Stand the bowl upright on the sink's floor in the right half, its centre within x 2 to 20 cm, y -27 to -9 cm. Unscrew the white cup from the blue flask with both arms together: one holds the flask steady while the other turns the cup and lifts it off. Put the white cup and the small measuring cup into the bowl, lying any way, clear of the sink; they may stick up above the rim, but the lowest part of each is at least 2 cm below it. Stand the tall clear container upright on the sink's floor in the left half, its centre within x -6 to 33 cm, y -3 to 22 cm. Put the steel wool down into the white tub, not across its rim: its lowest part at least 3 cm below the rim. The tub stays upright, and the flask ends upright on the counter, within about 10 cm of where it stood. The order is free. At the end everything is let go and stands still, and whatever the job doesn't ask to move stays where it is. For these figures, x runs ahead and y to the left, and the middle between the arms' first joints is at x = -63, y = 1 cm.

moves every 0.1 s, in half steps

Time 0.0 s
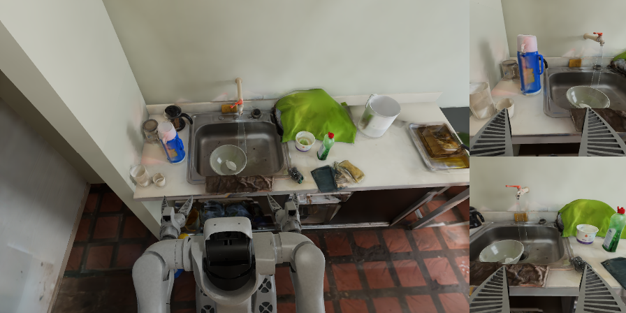C556 R546787385495538592600499505119e536733226 L421782382500539592600502499119e424731219

R517512517500496500460 L485512515496492500480
R534524534500490500460 L468524532492486498480
R540530542502490500470 L460524544492482498492
R540528546502490502495 L460522546494482498500
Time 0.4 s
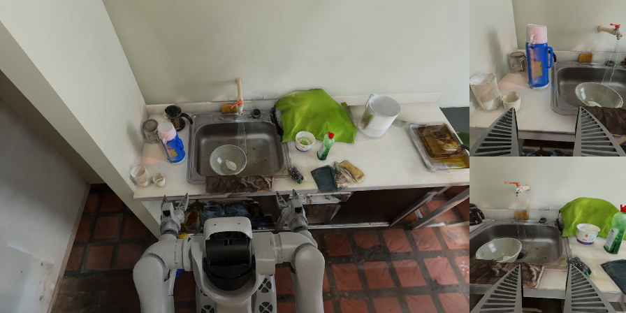C556 R553792390490538592599499511072e541744231 L416788387492544589600500509098e426743225

R540530546502488502500 L460522546494482498500
R540528546502488500500 L458524546494482498500
R540528546500488500500 L460524546494482498500e500580572
R542528546500488500500 L460524546494482498500e498576578
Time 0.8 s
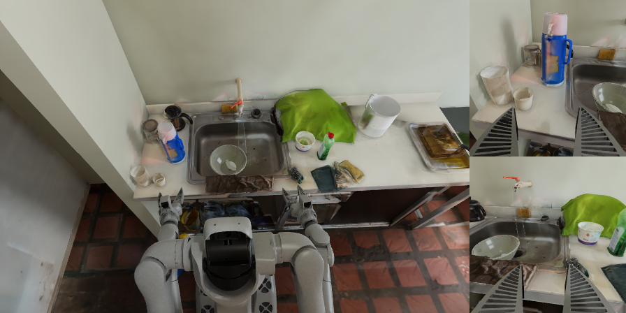C556 R562798399483538591598499519070e550756242 L407794395481549585598500521098e428758238

R542528546502490500500 L468524546492484498500
R542526546502490502500 L468524546492482496500
R542522548502488502500 L464524546494482496500
R544522548502488500500 L460524546494482498500e510550591
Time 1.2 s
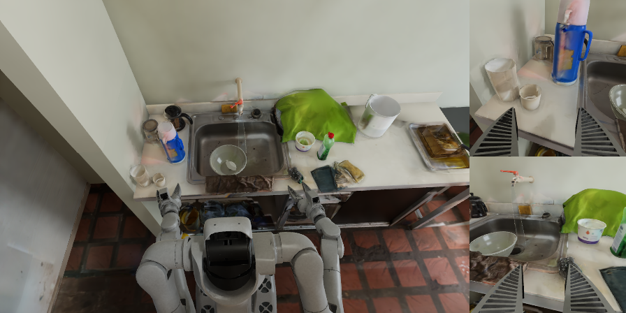C556 R570805407475538589596500527070e560764253 L400800403473555579594499533098e431771254

R544522548504490500500 L460524544492482498500e506544590
R544522548504490500500 L466524546492482496500
R546522548502488500500 L466526548494482496500
R546522548502488500500 L466526546494482496500
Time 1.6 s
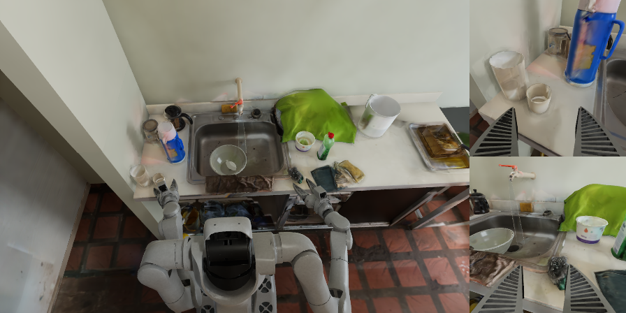C556 R579812415468538587594500534070e568768265 L392806411464560572590500545098e433777271

R530508534502494500500 L477514527496488498500
R519508531502496500500 L483512525496490498500e490510544
R510518533502492500500 L477520523494488500500e486510545
R512520535502492500500 L479520527494490500500
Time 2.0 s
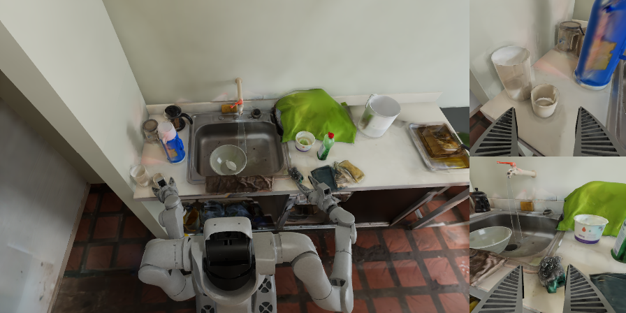C556 R583815421464537586592500538070e573770274 L387811416459563566586501552098e433780281

R511508523 L491510520
R501508518502496498500 L493508516498496498500
R493512516 L489510511498494500500e487502519
R495512518500496500500 L491510512498494500500e481502517
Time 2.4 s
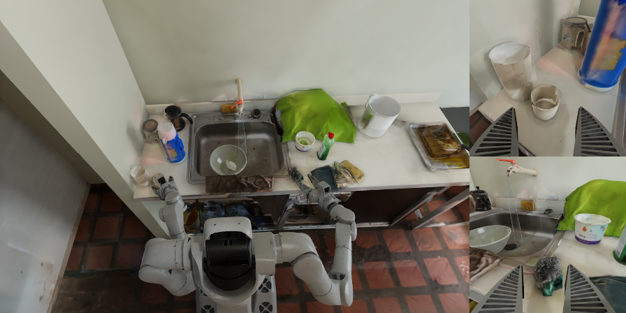C556 R583818424462537585591500541070e574771279 L386813418457565563583501555098e433780286

R497508516 L491506512
R497506514502496500500 L491504512500496500500
R496506510 L492504510
R498508510 L494504510498496498500e485502515
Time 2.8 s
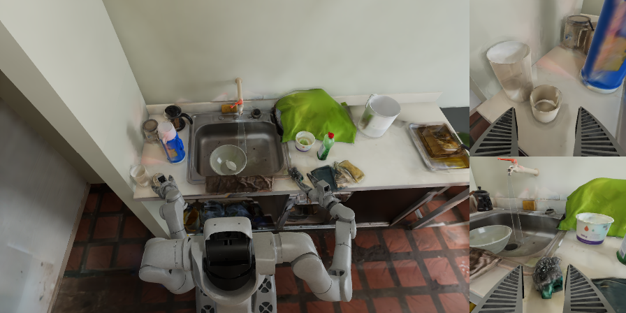C556 R583820426461536585591500542070e574772282 L385815420456565562582501557098e431781288

R496508510500498498500 L494504508e481502515
R496506510 L492502510500498500500
R498502506 L494502506
L496498504
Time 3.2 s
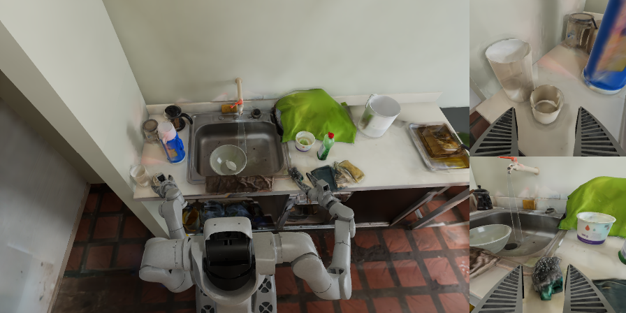C556 R582820427460536584591500542070e574772284 L384816421456566561582502558098e429781290

hold
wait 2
R491514516 L489512513500496500500
R485526529 L479526525500492500500
R488524535 L477528529500492500500
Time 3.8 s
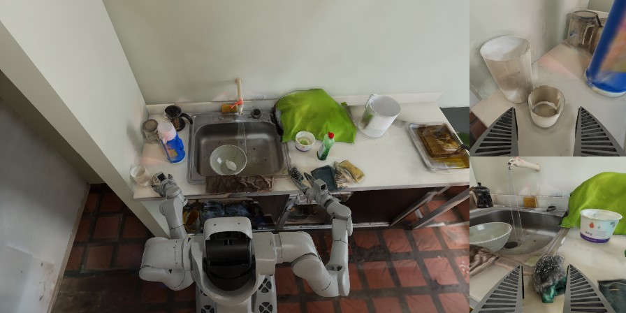C556 R580824430460537584590500543070e573773287 L382819424455566560580501560098e429781293

R492518532 L477520525500492502500
R493516526 L479516521500494502500
R497508516 L485508511e485500511
R497506512 L488506509e486500507
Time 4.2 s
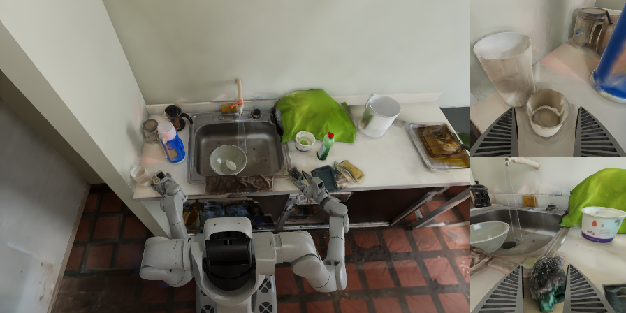C556 R578827434460536584590500543070e572774292 L378822427452566558578502563098e427781297

R497508512 L489506511500498500500
R495510512 L493508512
R497508512 L494506510502496500500
R498506510 L494506508
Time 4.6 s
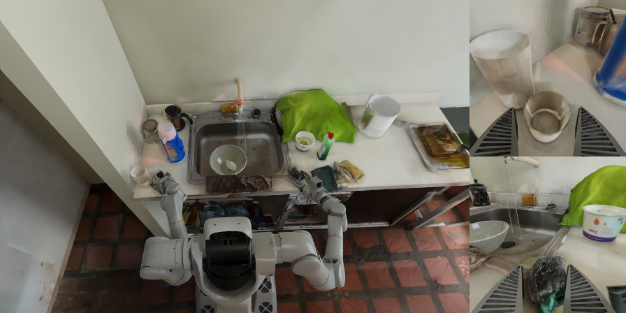C556 R577829436460536584590500543070e571775294 L377824429451566557577501564098e427781298

R498506510 L494506508
R498506510 L494506508
R500506508 L492504508500498502500
R500502504 L494500504
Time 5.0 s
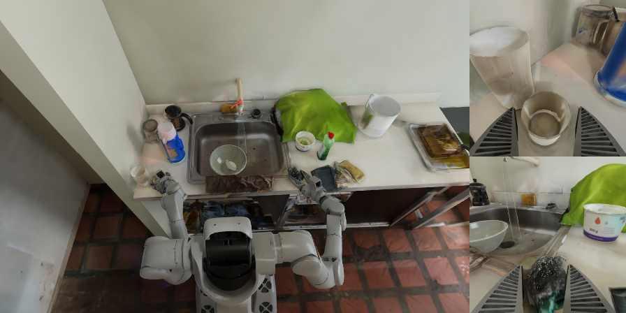C556 R577830437460536584590500543070e571775295 L376826430451566557576501565098e426781299

L496498502
hold
hold
hold
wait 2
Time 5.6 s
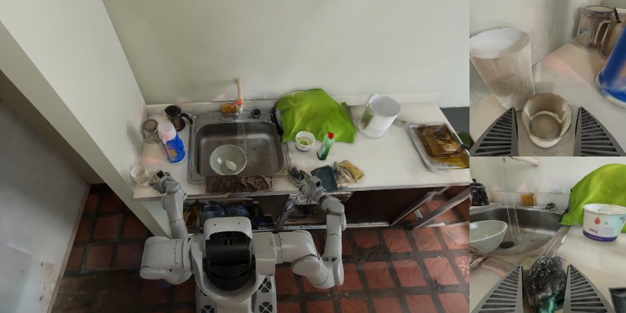C556 R577830438460536584590499543070e571775295 L376825431450566557576502565098e426781300

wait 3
R500500500500498500495 L502500500500500500495
R500500500500498500495 L502500500500500500495
R502500502500500500494 L500500500500500500494
R500500502500500500494 L500500500500500500494
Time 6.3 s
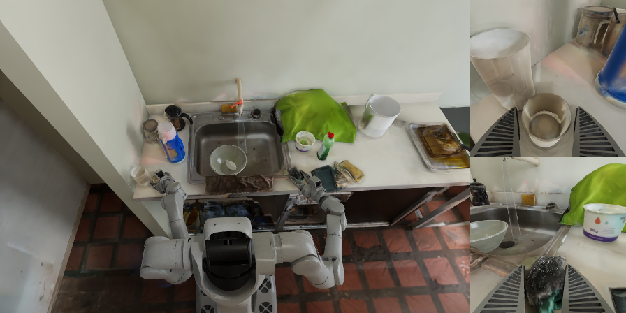C556 R577830438460536584590500543062e571775295 L376825431450566557576502565091e427781300

R500500500500500500494 L500500500500500500494
R500500500500500500494 L500500500500500500494
R500500500500500500494 L500500500500500500494
R500500500500500500494 L500500500500500500494
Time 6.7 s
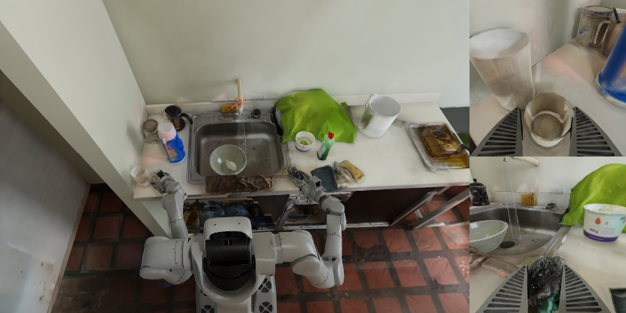C556 R577830438460536584590499543052e571775295 L376825431450566557576502565081e427781300

R500500500500500500494 L500500500500500500494
R500500500500500500494 L500500500500500500494
R500500500500500500494 L500500500500500500495
R500500500500500500494 L500500500500500500495
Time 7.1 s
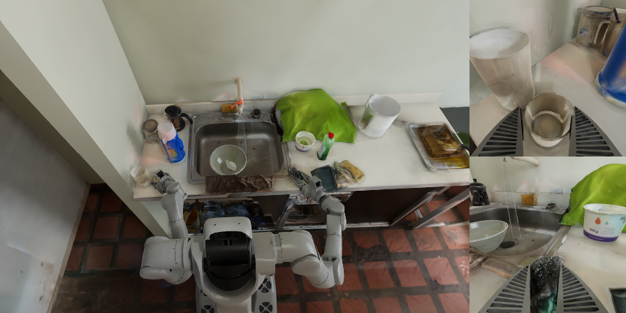C556 R577830438460536584590499543043e571775295 L376825431450566557576502565080e427781300

R500500500500500500494 L500500500500500500507
R500500500500500500494
R500500500500500500494
R500500500500500500494
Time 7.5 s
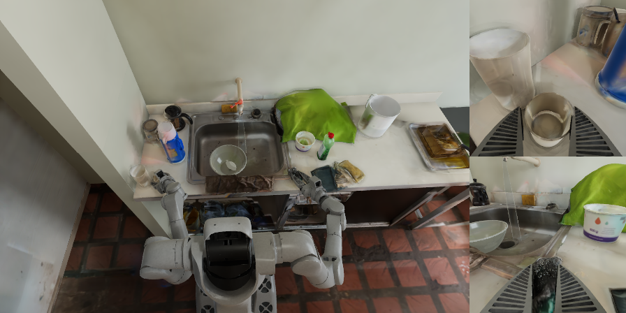C556 R577830438460536584590499543037e571775296 L376825431450566557576502565080e427781300

R500500500500500500494
R500500500500500500494
R500500500500500500494
R500500500500500500495
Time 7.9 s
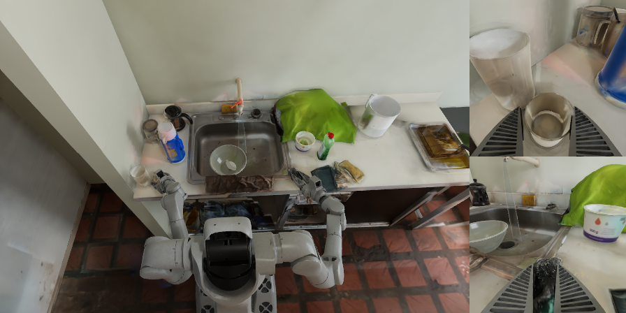C556 R577830438460536584590499543034e571775295 L376825431450566557576502565080e427781300

R500502500500500500507
R502502494500502500500 L510472506
R502502490500504500500 L517444511
R503504484498506500500 L537438522500506498500
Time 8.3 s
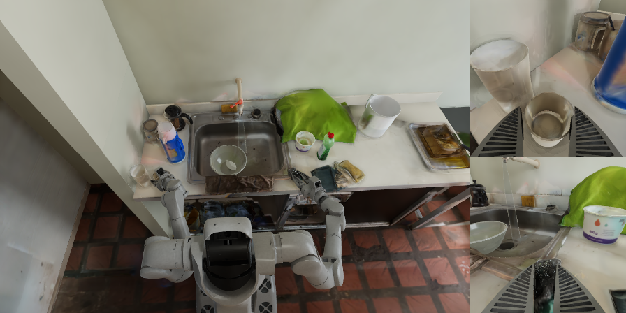C556 R576829437461535585591499542032e570775294 L378819432450566556576502565080e428780303

R503506482498508500507 L551448527500508498500
R503506482498508502500 L565468529498512498500
R503508482498508502500 L571484530498514498500
R505508482498508500500 L571494528498514498500
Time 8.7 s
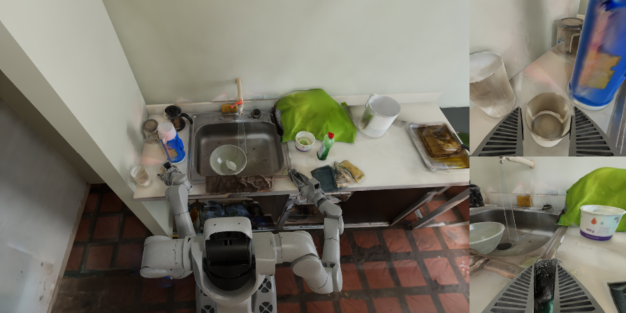C556 R577829435465535587593499538031e568776289 L390813437455567559581502559080e431780308

R505506480498508500500 L571498526498514498500
R505508480498506500500 L571502524498516498500
R503508482498506500507 L571502526496516500500
R505508482498508500500 L573502526496516500500
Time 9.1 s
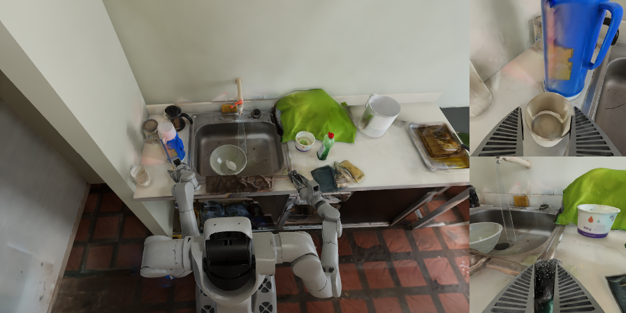C556 R577829433469535588594499533030e566776285 L404813442462568563587503550080e433779311

R505508482498508500500 L571500526498514498500
R505508480498508500500 L569502525498514498500
R505508480498508500500 L571502526498516498500
R505508480498508500500 L573502526496516500500
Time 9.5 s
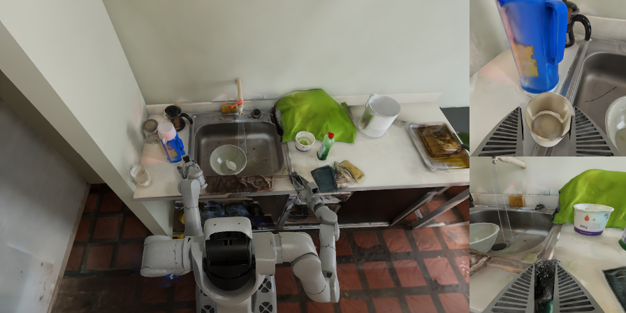C556 R577829430474535590596499529029e564776281 L418813447468569565591503541080e434778314

R505508482498506500500 L573502526496516500500
R505508482498506500500 L573500528498516498500
R507508482498508500500 L573500528498514498500
R507508480498508500500 L575500526498516498500
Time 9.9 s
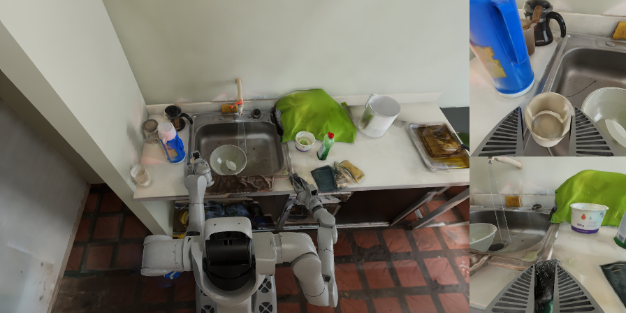C556 R577829428477535591597499525029e561775277 L432813453475570567595504531080e436776320

R505508480498508500500 L575500526498516498500
R505508480498508500500 L573502526496516498500
R505508482498508502500 L577500528496516498500
R505508482498506502500 L579498528498516498500
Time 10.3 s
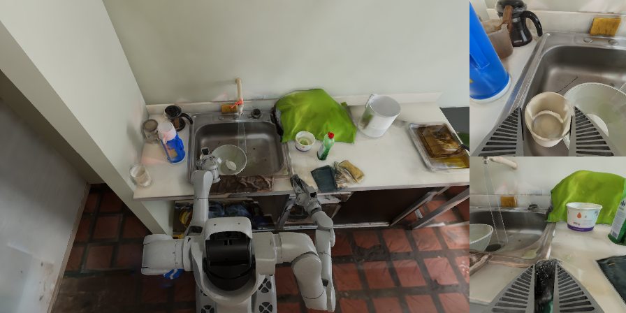C556 R577829426482535592598499520029e558775274 L446813458482572567598504522080e438774325

R505506482498506500500 L579500528498516498500
R505506480498508500500 L575500528498516498500
R505508480498508500500 L577500528498516496500
R503508482498508500500 L575508530498518496500
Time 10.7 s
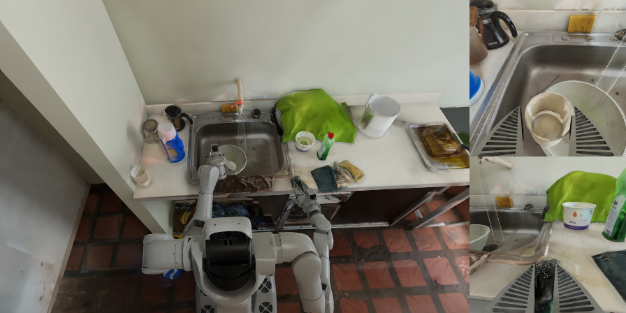C556 R578829423486535593599499515028e556774270 L460814463490573568599504511080e438771332

R501508482498508500500 L575514532498520498500e478478543
R499508482498506500500 L561530531496520498500e464478544
R501508482498506500500 L538542532496518500500
R501508482498506502500 L529552529498520500500
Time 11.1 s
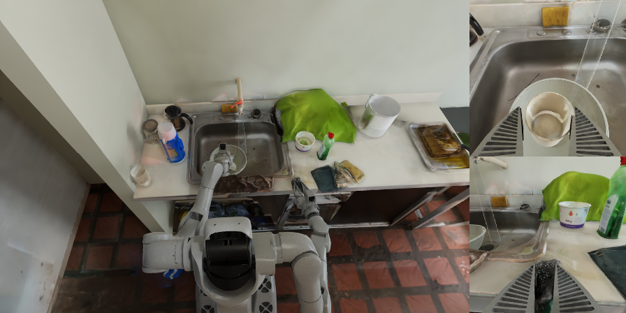C556 R578829421491535593599499510028e553774268 L473821469500574567600503496080e433766340

R499508482498506502500 L527560525498520498500
R501508482498508500500 L513566523496518500500
R501506480498508500500 L509568522496518500500e460472536
R499506480498506500500 L503568522496518498500e466470534
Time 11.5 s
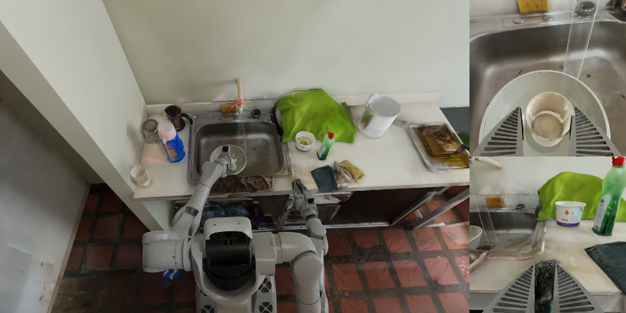C556 R579829418495535593600499506028e550773265 L478835472511576564598502482080e427762346

R499508482498506500500 L495568524498516498500
R501508488 L493538516500508500500
R500506492 L494534510500504502500
R500504494 L502540510500506500500
